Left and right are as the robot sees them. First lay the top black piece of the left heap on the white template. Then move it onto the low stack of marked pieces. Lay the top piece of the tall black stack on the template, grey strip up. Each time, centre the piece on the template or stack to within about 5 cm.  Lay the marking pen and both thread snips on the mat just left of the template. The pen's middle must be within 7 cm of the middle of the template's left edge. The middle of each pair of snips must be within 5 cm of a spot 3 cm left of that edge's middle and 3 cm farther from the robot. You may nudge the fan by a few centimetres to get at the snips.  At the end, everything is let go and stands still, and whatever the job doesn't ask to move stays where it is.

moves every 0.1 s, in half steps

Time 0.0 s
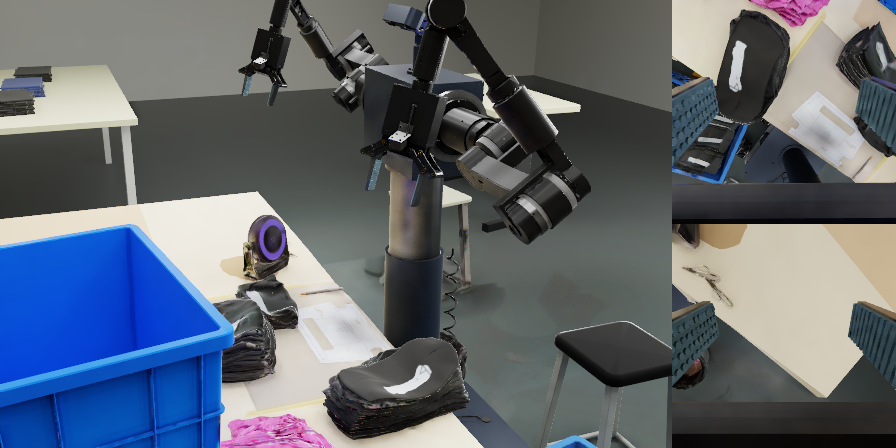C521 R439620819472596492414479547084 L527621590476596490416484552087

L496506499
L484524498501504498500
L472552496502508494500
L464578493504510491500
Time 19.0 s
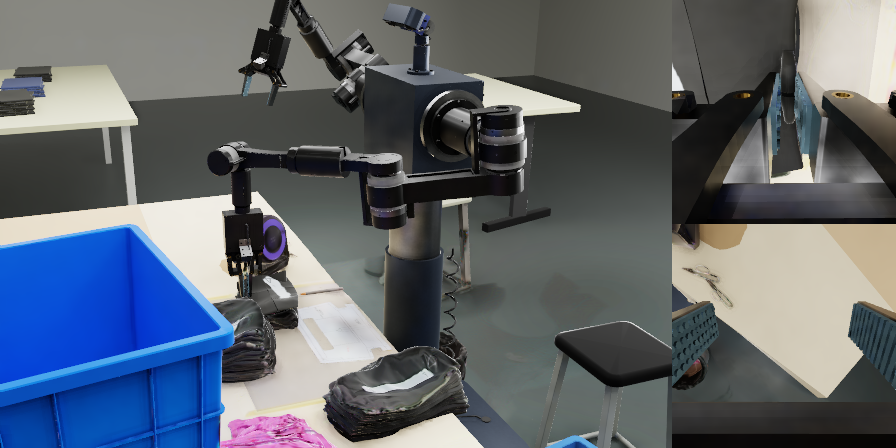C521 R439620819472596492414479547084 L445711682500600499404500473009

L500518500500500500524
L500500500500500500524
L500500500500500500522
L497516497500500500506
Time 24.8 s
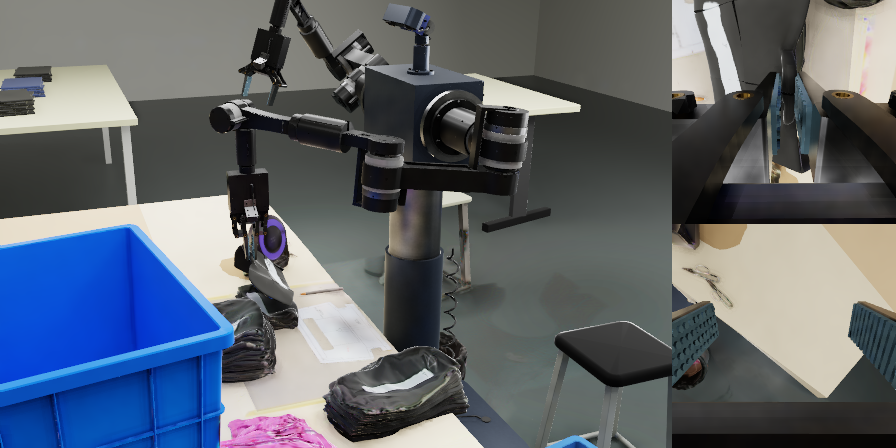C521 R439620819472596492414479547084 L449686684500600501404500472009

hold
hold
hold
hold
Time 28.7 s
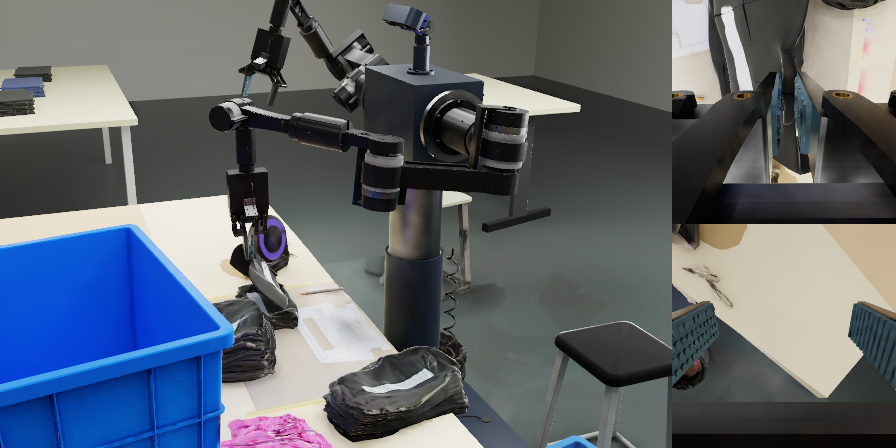C521 R439620819472596492414479547084 L449685684500600500404500472009

L505480521
L507482522
L506484519499502502493
L505500521
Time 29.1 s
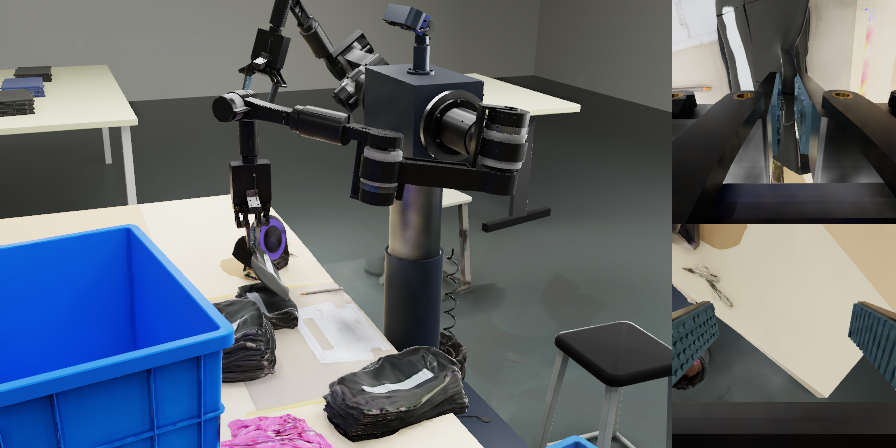C521 R439620819472596492414479547084 L450682689500600499404500472009

L503514520
L503520520
L504520519
L506520519
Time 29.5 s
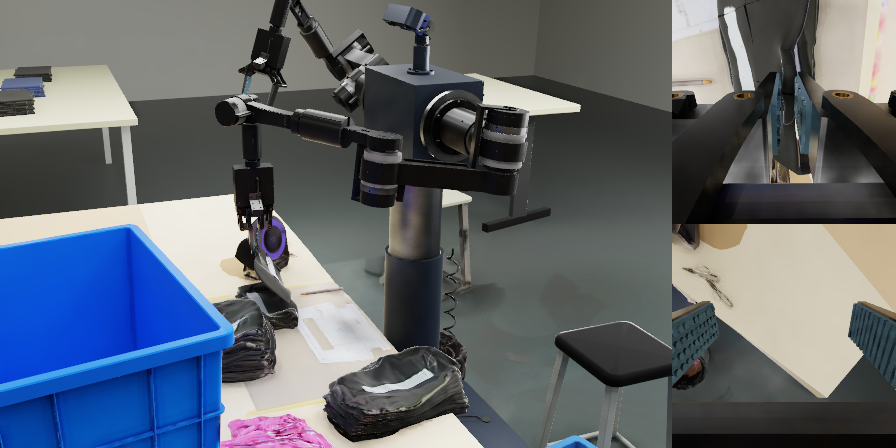C521 R439620819472596492414479547084 L451685692500600500404500473009

L506520519
L499522508
L493524497
L489526494
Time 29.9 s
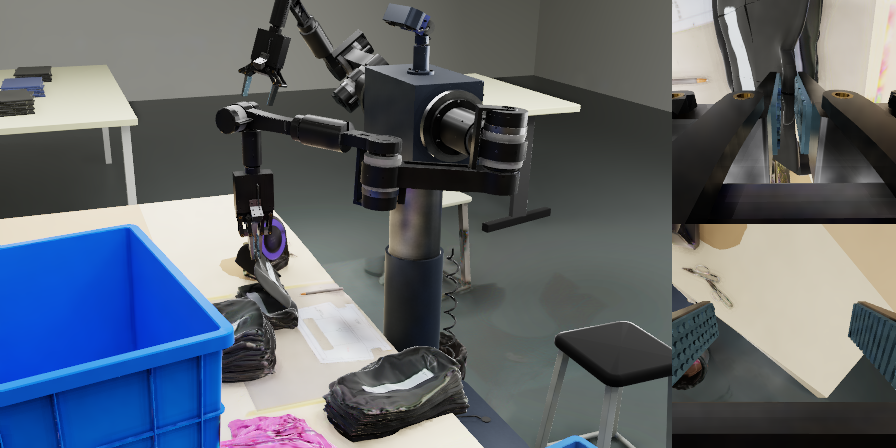C521 R439620819472596492414479547084 L450691694500600499404500473009

L489526494
L492526493
L492526493
L492526493
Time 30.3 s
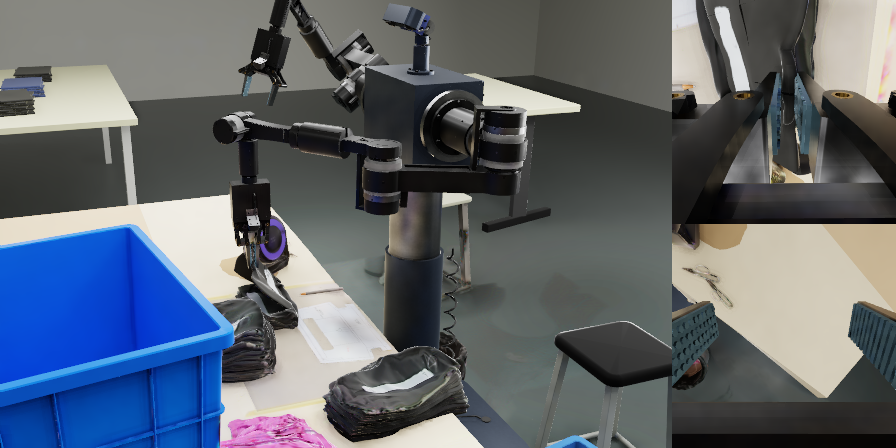C521 R439620819472596492414479547084 L448696692500600499404500473009

L495518496
L494516493
L493520489
L494524487
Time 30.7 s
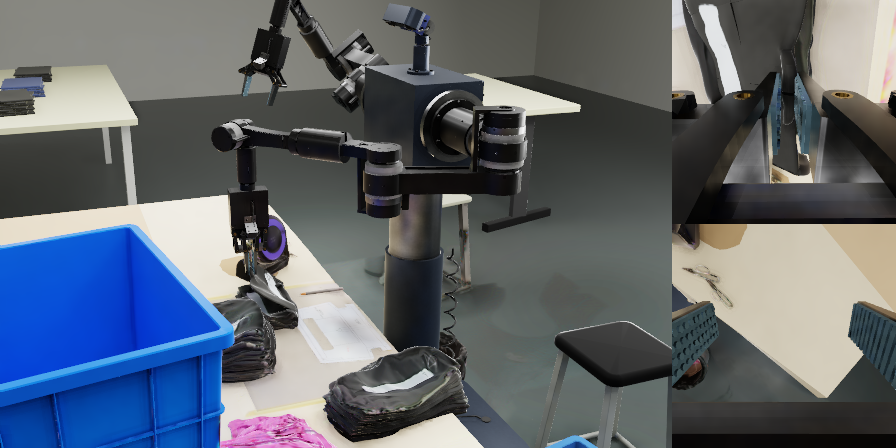C521 R439620819472596492414479547084 L447700691500600500404500473009

L492524486
L492524486
L492526486
L494526487
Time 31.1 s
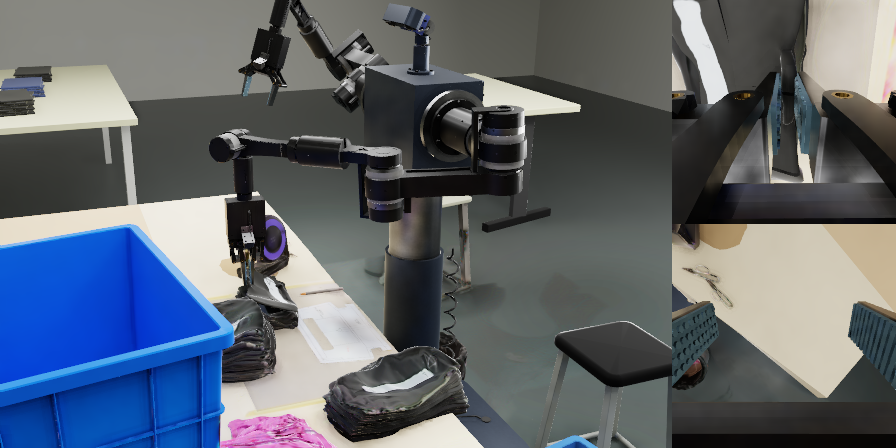C521 R439620819472596492414479547084 L445705688500600500404500473009

L497516492
L497516490
L499522487
L499524485
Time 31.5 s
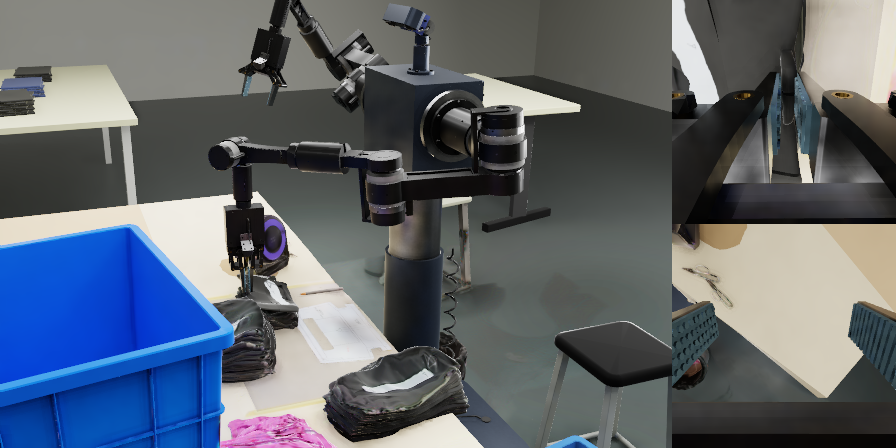C521 R439620819472596492414479547084 L445709686500600500404500473009

L499524485
L501522487
L500510494500500500525
L499502497500500500525
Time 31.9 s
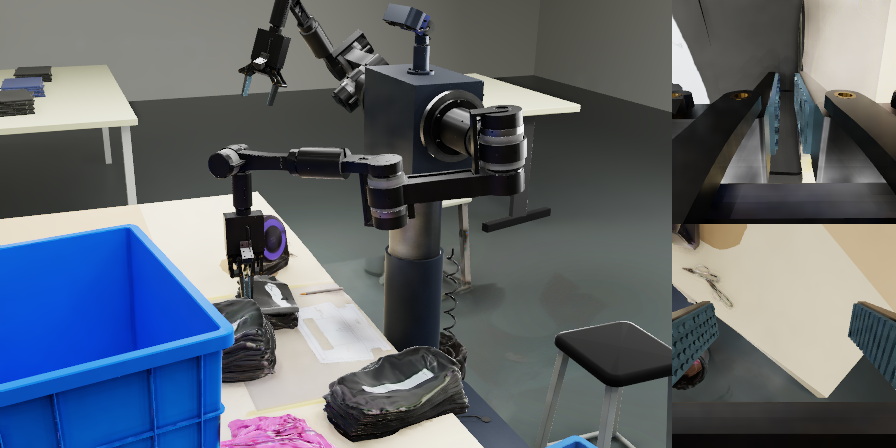C521 R439620819472596492414479547084 L445713684500600500404500473010

L500500500500500500522
L500500500500500500505
L500488500
L500476500
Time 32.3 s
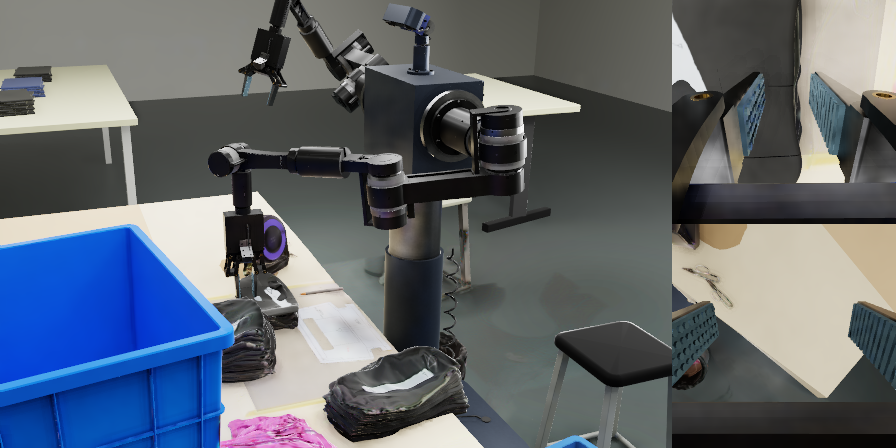C521 R439620819472596492414479547084 L445711684500600499404499473032

L500470500
L500478500
L500478500
L500474500
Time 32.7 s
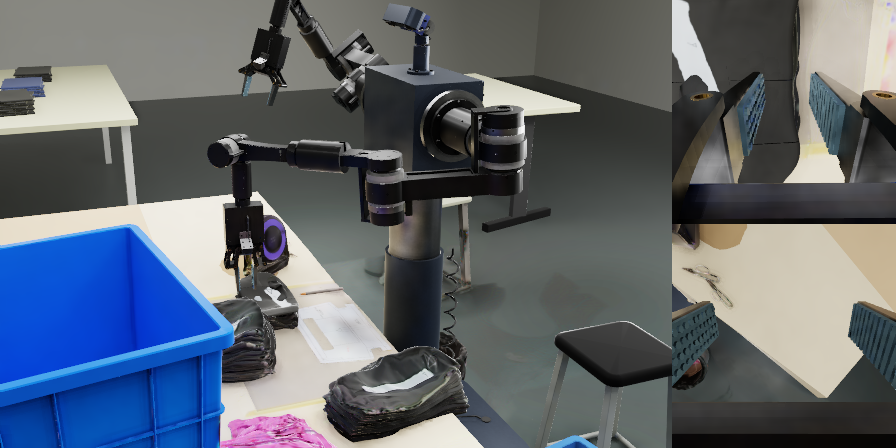C521 R439620819472596492414479547084 L445706684500600499404500473032

L498472499
L498472499
L500470500
L500480500
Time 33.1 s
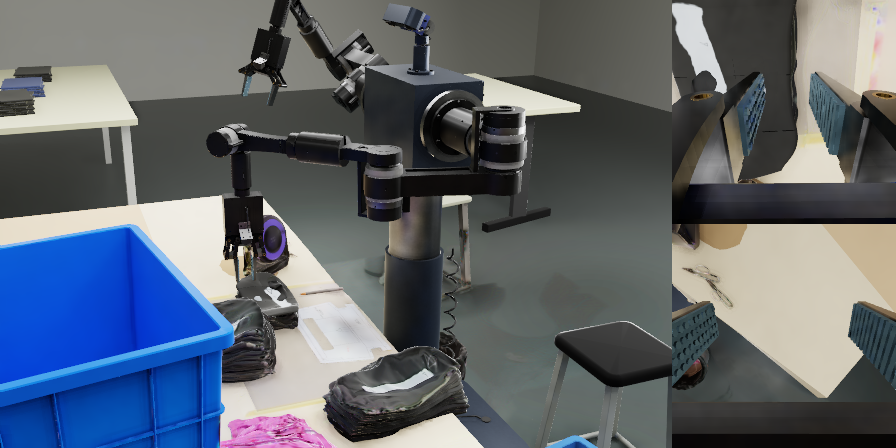C521 R439620819472596492414479547084 L445700684500600499404499473032

L500480500
L500476500
L500472500
L500484500
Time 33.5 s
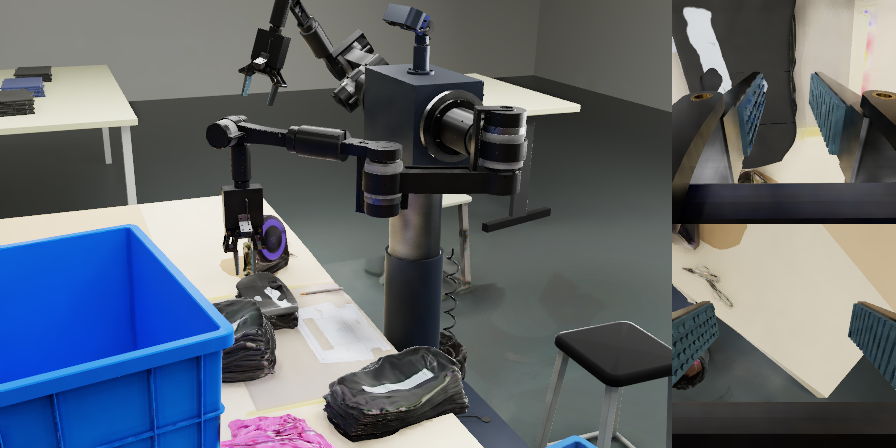C521 R439620819472596492414479547084 L445696684500600499404499473032

L500496500
hold
hold
L499498491
L498494467
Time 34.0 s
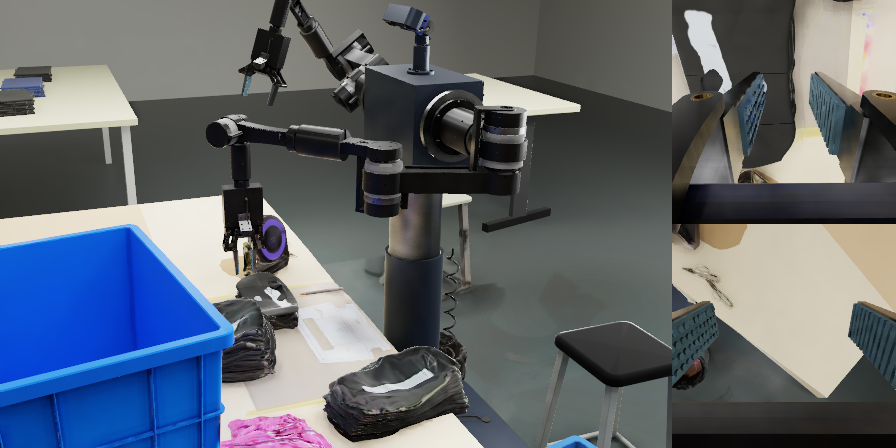C521 R439620819472596492414479547084 L445695682500600500404500473032

L497488435500498500500
L501484406
L508480388500496500500
L518478379
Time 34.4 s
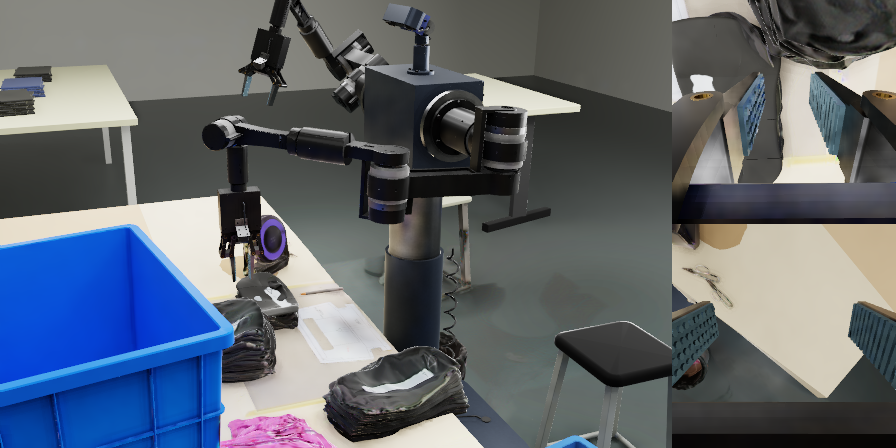C521 R439620819472596492414479547084 L446691662500600499404500471032

L528476376500496500500
L536476383
L542478396
L541484413501496498500
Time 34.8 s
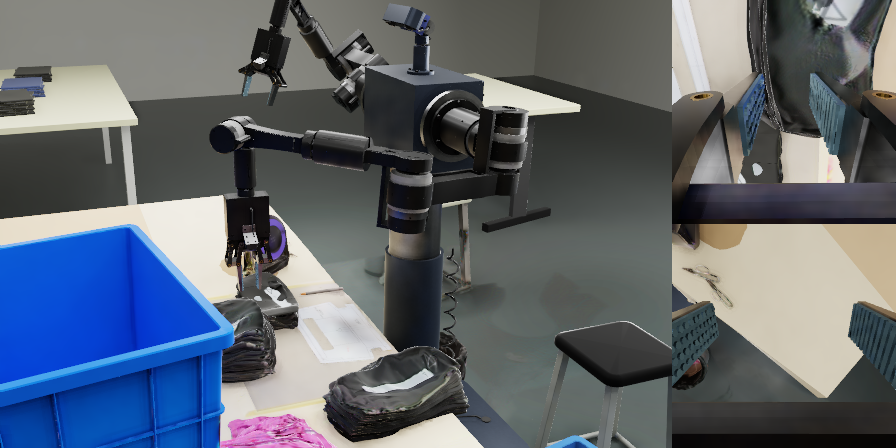C521 R439620819472596492414479547084 L454687640500600499405500470032

L533488435
L520492463
L509496486
L503500497
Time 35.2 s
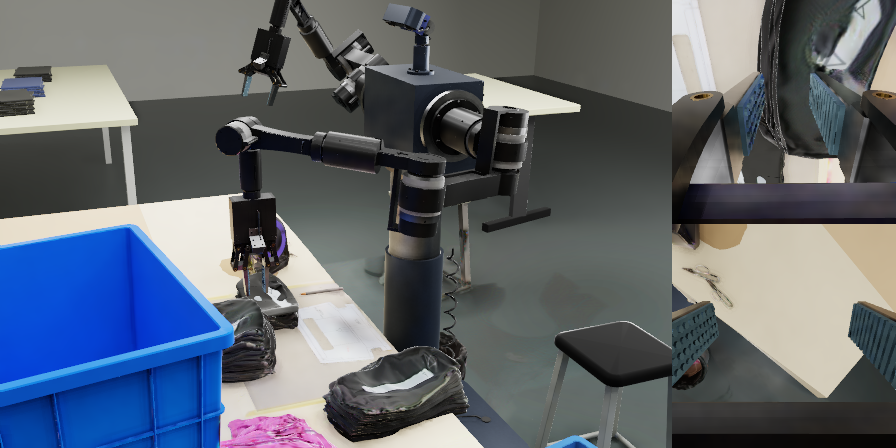C521 R439620819472596492414479547084 L458686633501600500405500469032

hold
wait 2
L499512502
L499524504
L499528504501502503500
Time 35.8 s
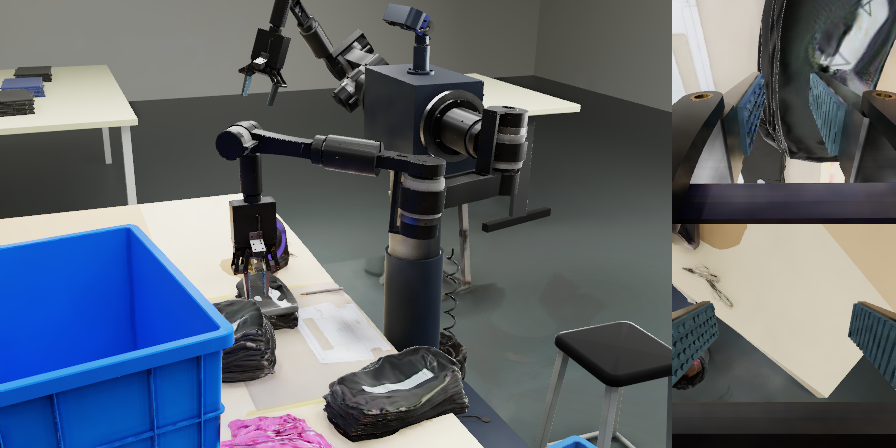C521 R439620819472596492414479547084 L458689634500600500405500469032

L499528502
L499520502
L499520502500502500500
L500522500
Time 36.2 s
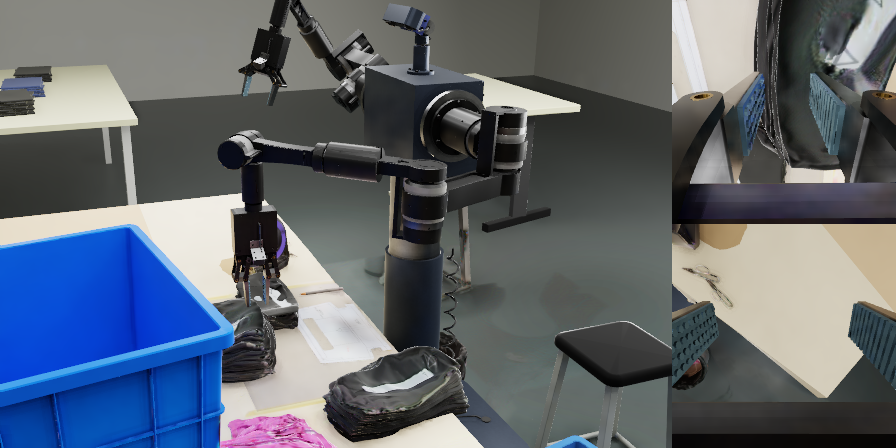C521 R439620819472596492414479547084 L458693634500600500405500470032

L502522501
L499520502
L499518502
L500516500
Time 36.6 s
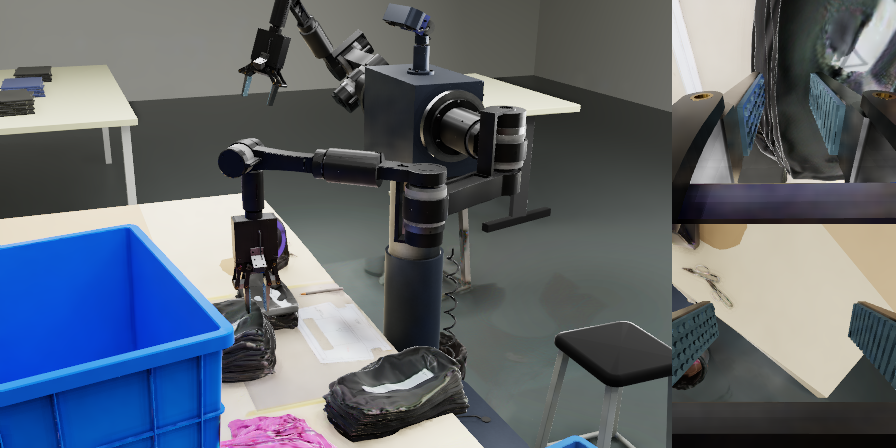C521 R439620819472596492414479547084 L458697634500600500405500470032

L500512500
L500510500
L500508500
L500508500
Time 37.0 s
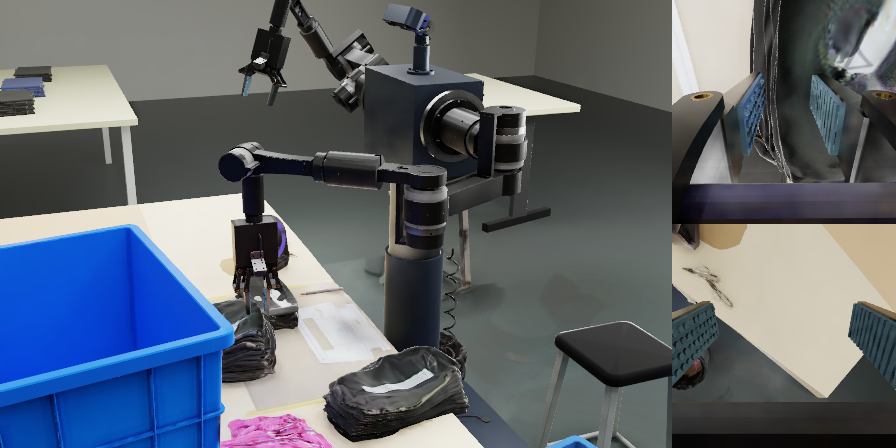C521 R439620819472596492414479547084 L458699634500600500405500470032

L500504500500500500469
L500502500500500500469
L500500500500500500480
L500500500500500500485
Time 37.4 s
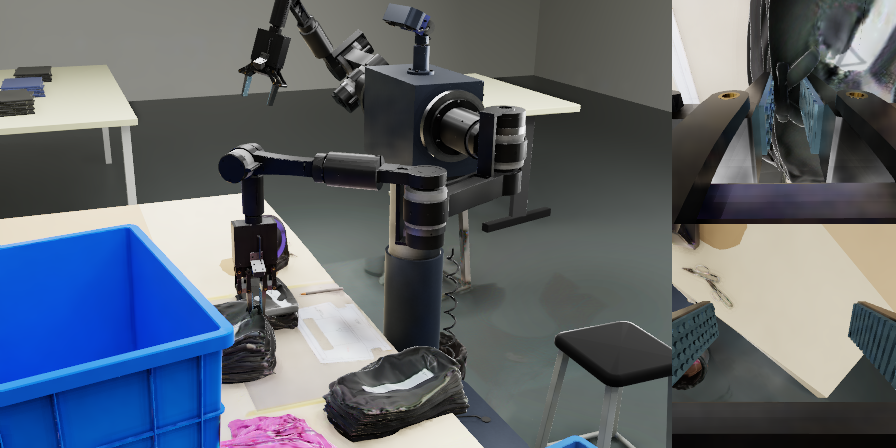C521 R439620819472596492414479547084 L457700634499600500404499471017

L500500500500500500485
L500500500500500500485
L500488500
L500476500
L500472500
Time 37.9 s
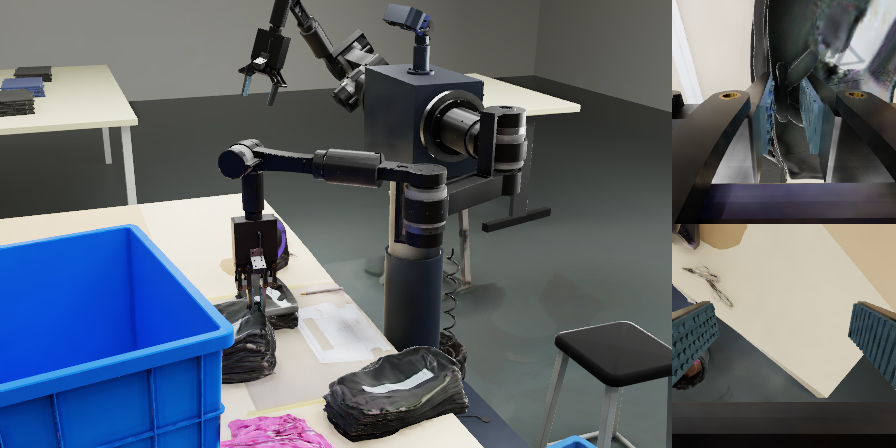C521 R439620819472596492414479547084 L457697634499600500404500470016

L500474500
L500486500
L498496499
hold
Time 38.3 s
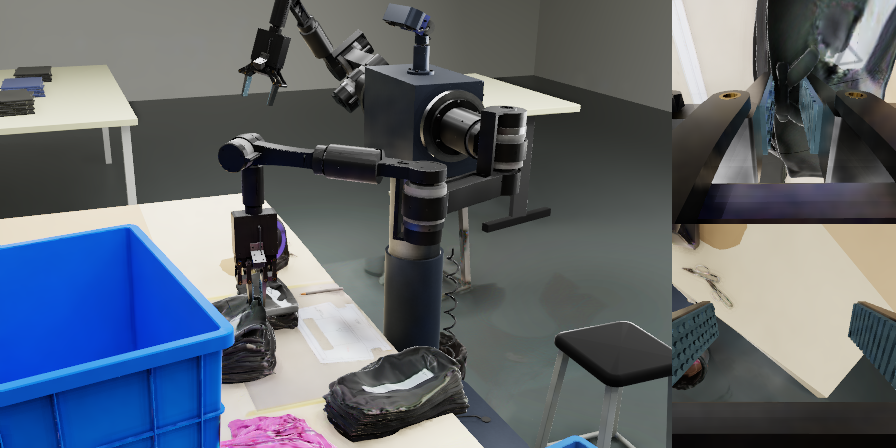C521 R439620819472596492414479547084 L457694634499600500404499471016

hold
L516464508
L552400522
L562390521
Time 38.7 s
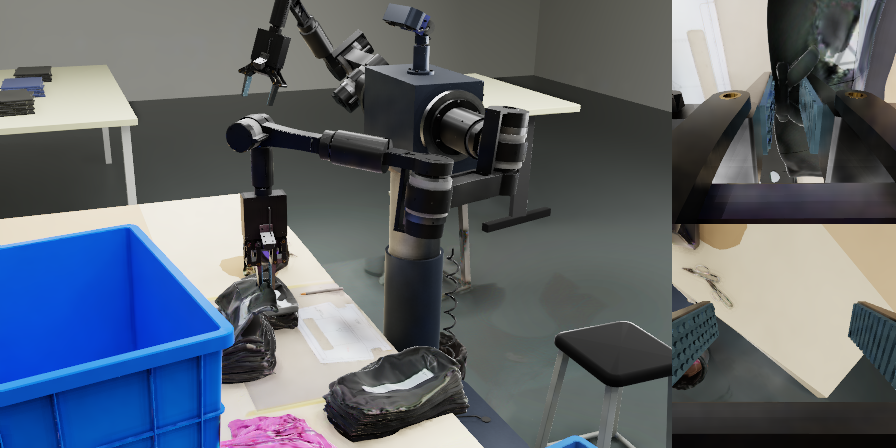C521 R439620819472596492414479547084 L464682637500600500404500470016

L533444508
L506488500
hold
hold
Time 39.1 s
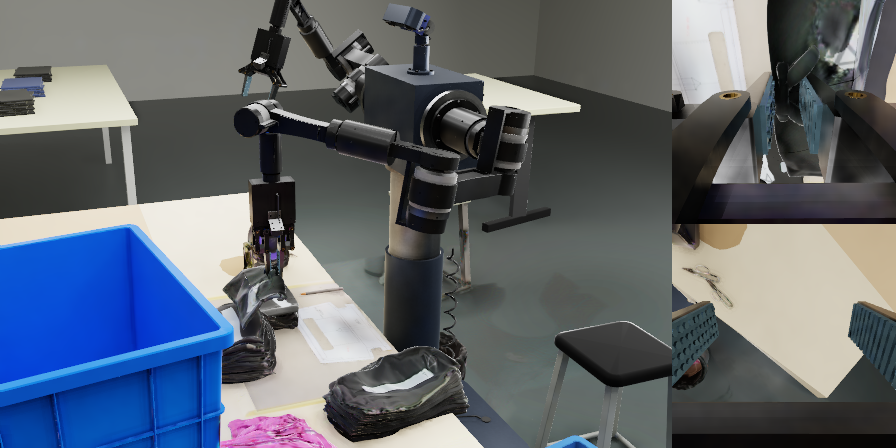C521 R439620819472596492414479547084 L467678638500600500404500471016

hold
hold
hold
hold
L508500507499500497490
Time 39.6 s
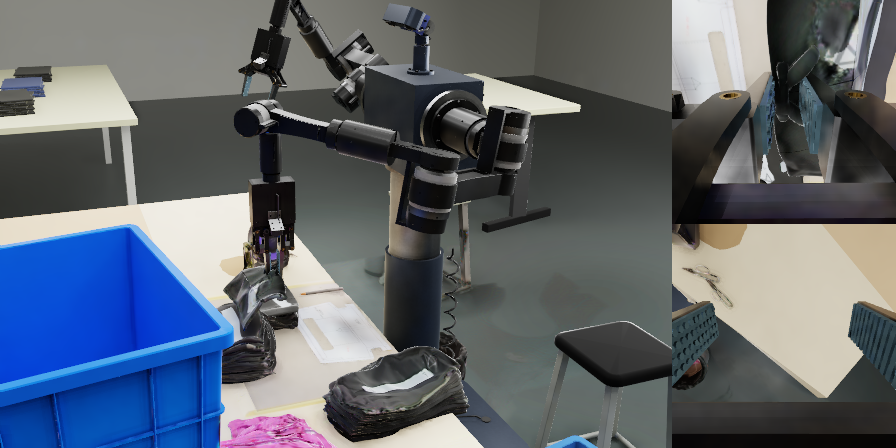C521 R439620819472596492414479547084 L467678638500600500404500471016

L528498523501498498490
L554496544503498499490
L579496556503498497490
L601498562504496495490
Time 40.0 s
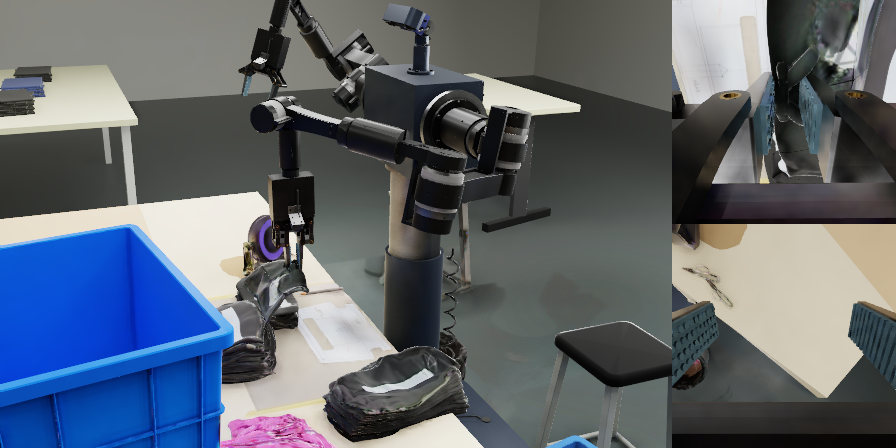C521 R439620819472596492414479547084 L480677648502600502405502468016

L614502560502496494490
L619504553500498494490
L610504542500498494490
L587504529
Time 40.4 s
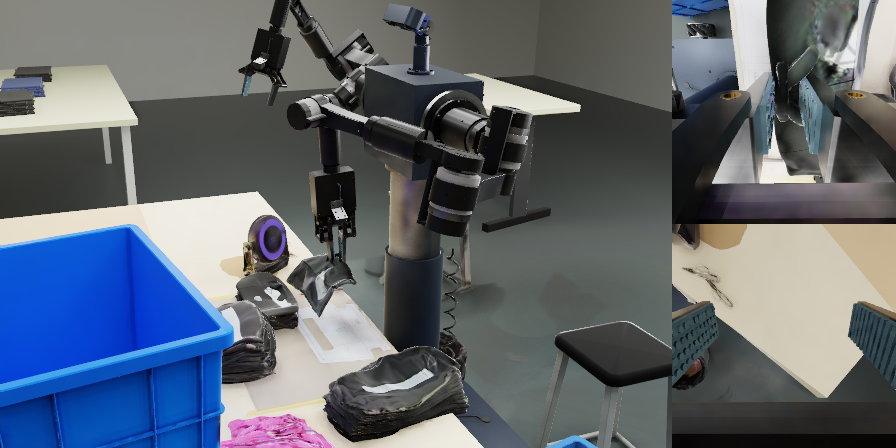C521 R439620819472596492414479547084 L504678658506600502406506466016

L554502516499498497490
L521500506
L504500501
hold
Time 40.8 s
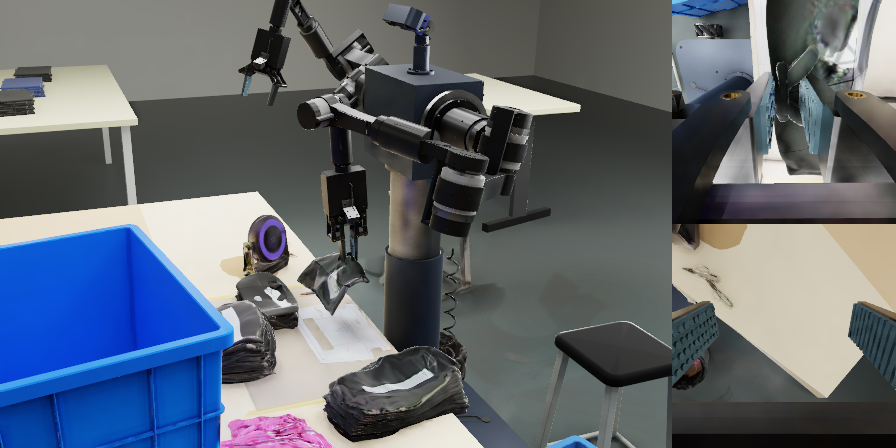C521 R439620819472596492414479547084 L508678659507600502407507465016

hold
hold
L498516499
L496556499
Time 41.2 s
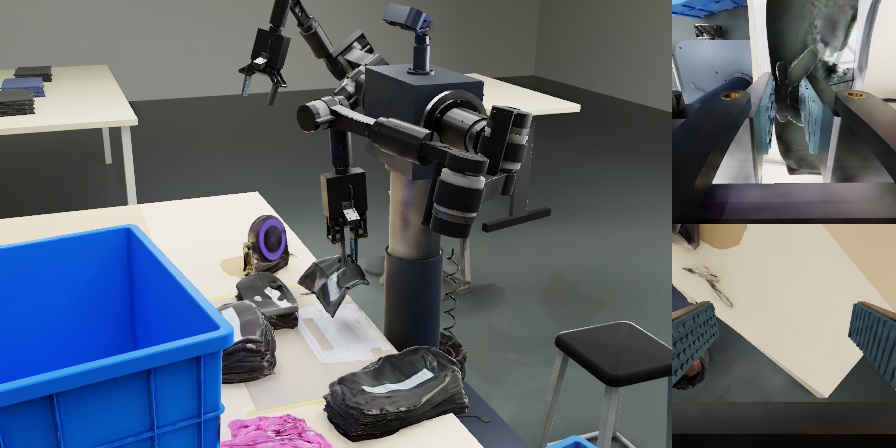C521 R439620819472596492414479547084 L508679659507600502407507465016

L496596499
L502616501
L509608504
L511572504
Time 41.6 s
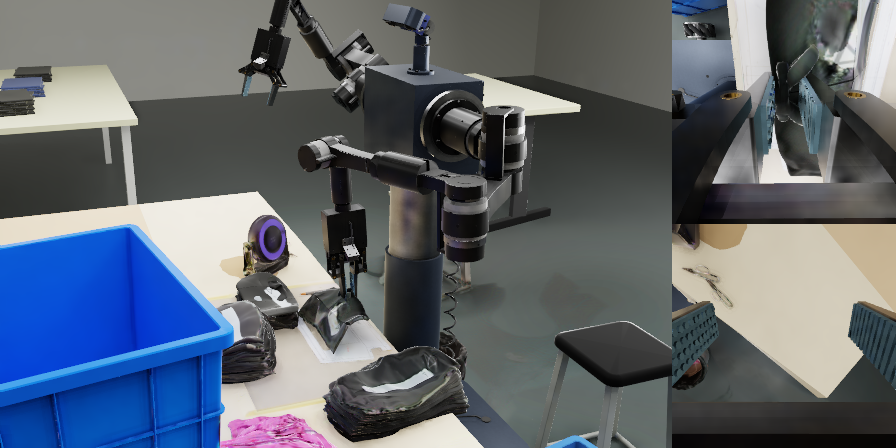C521 R439620819472596492414479547084 L509702659507600502407507465016

L506528502
L502506501
hold
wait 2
L506510502
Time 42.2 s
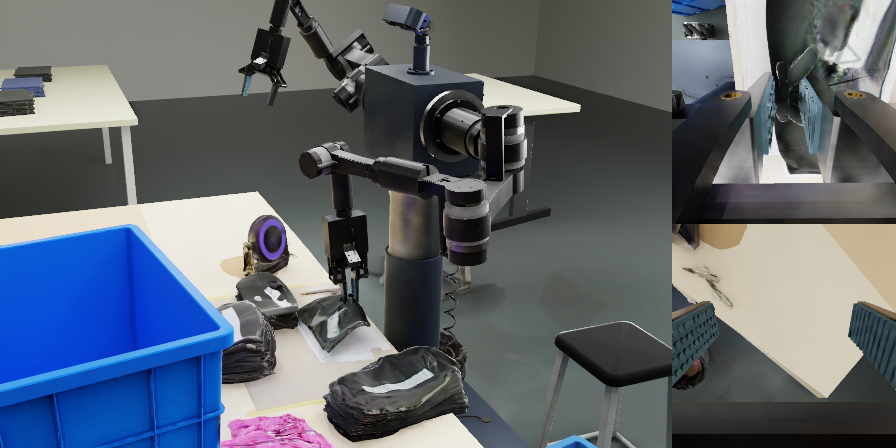C521 R439620819472596492414479547084 L509705660507600502407507465016

L511520504
L515524506
L518524504
L516524504
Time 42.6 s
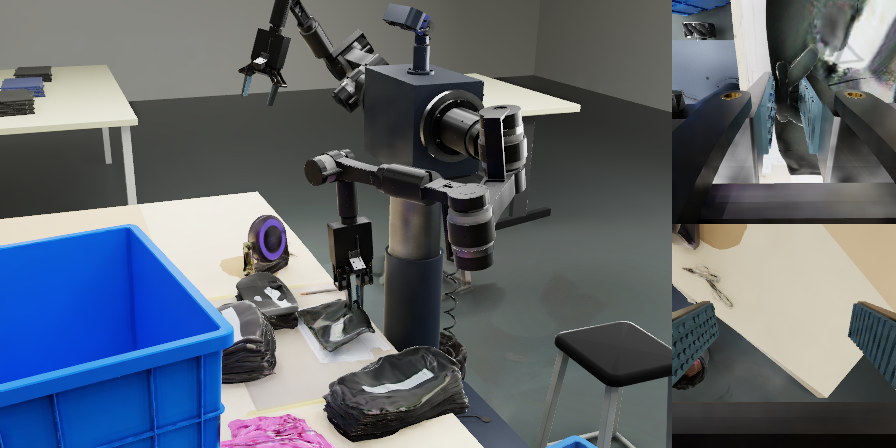C521 R439620819472596492414479547084 L512710661507600502407507465016

L511516504502502501490
L511514504
L511518504
L511518504
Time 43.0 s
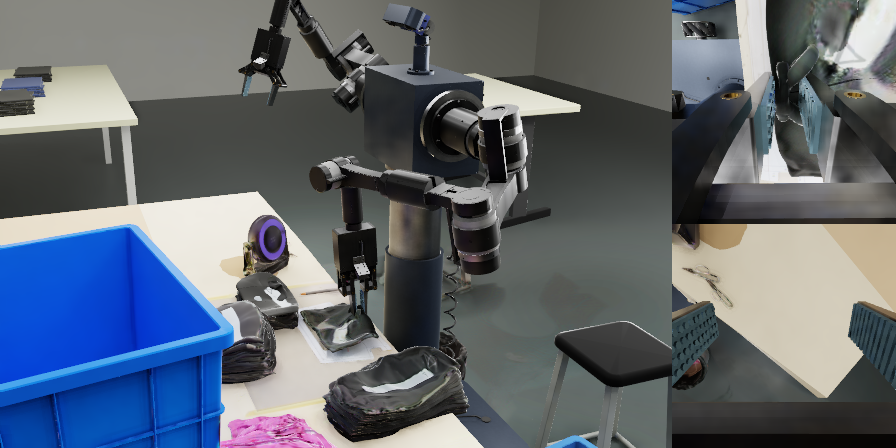C521 R439620819472596492414479547084 L515713661507600503406507466016

L511516504
L511516504
L509514504
L507512503
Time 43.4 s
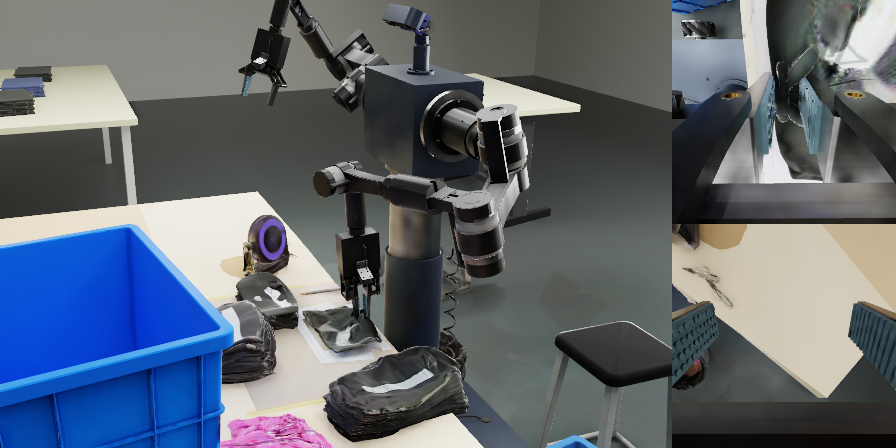C521 R439620819472596492414479547084 L516716662506600502406507465016

L506508502
L504502501500500500514
L500500500500500500514
L502500501500500500513
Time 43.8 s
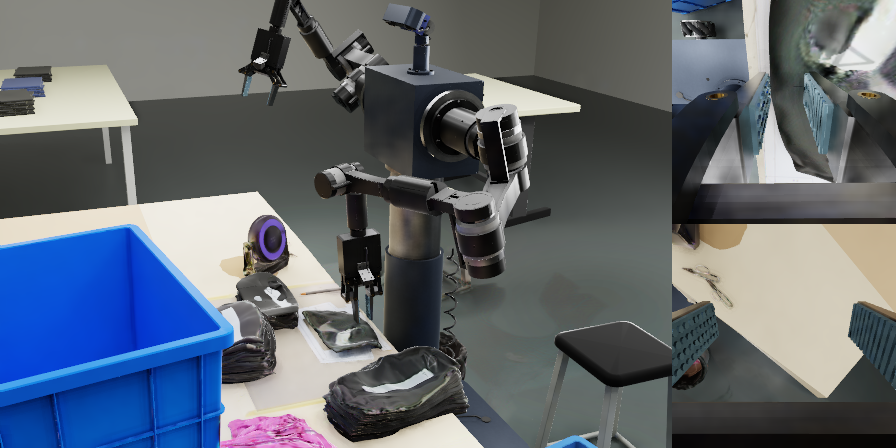C521 R439620819472596492414479547084 L517717662506600503406507465025

L500500500500500500505
L500488500
L500476500
L500470500
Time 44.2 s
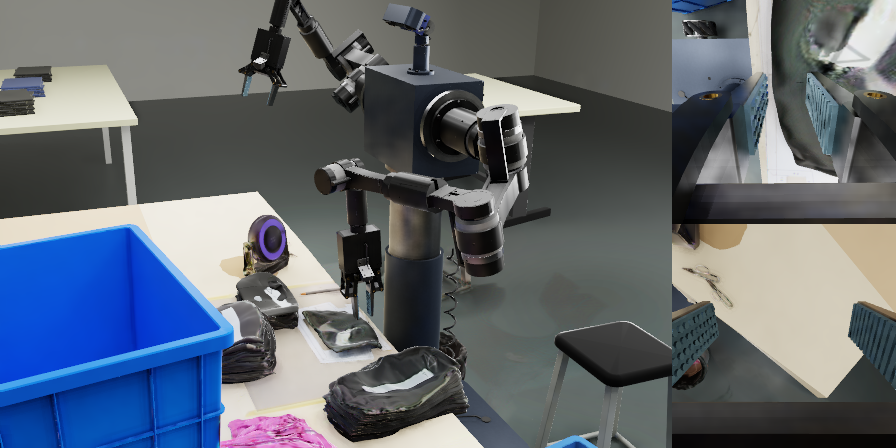C521 R439620819472596492414479547084 L517714663506600503406507466027

L500470500
L500482500
L500496500
hold
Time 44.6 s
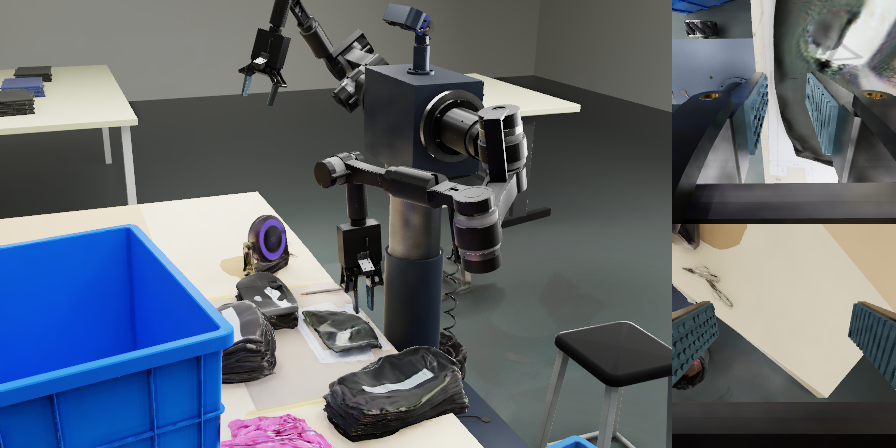C521 R439620819472596492414479547084 L517711663506600503406507466027

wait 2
L497500501500502500500
L492500503500508500500
L486500510501514498500
L479502516503520499500
L473502522503528499500
